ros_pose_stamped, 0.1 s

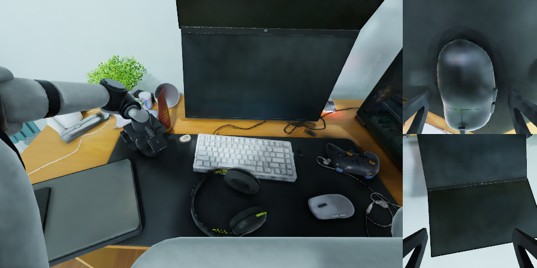R 243 -249 421, 92 14 -36, -10 99 13, 89. L 537 249 27, 10 7 -99, -65 76 -1, 82. Base. Camera 64 59 533, 72 0 -70, 0 -100 0
right_pose: {position: {x: 0.2434, y: -0.2495, z: 0.4209}, orientation: {x: -0.004, y: 0.826, z: 0.083, w: 0.558}}
right_gripper: {position: 0.0894}
left_pose: {position: {x: 0.5374, y: 0.2489, z: 0.0266}, orientation: {x: -0.348, y: 0.935, z: 0.015, w: 0.059}}
left_gripper: {position: 0.0820}
base: {forward: 0.0000, left: 0.0000, turn_left: 0.000}

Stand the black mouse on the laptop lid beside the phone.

right_gripper: {position: 0.0893}
left_pose: {position: {x: 0.5346, y: 0.2459, z: 0.0165}, orientation: {x: -0.348, y: 0.936, z: 0.016, w: 0.053}}
left_gripper: {position: 0.0402}
